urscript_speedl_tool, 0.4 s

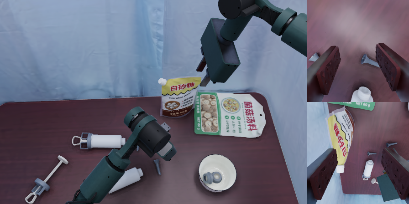R 140 643 492, -24 97 -2, 10 1 -100, 44. L 17 820 358, 21 96 19, 68 0 -73, 36. Camera 918, 0 85 53, 100 0 0

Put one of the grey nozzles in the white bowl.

speedl(in_tool([0.000, 0.000, 0.000, 0.00, 0.00, 0.00]), a=5) # right
rq_move(123) # right
speedl(in_tool([-0.057, -0.144, 0.043, 0.40, -0.16, -1.49]), a=5) # left
rq_move(152) # left
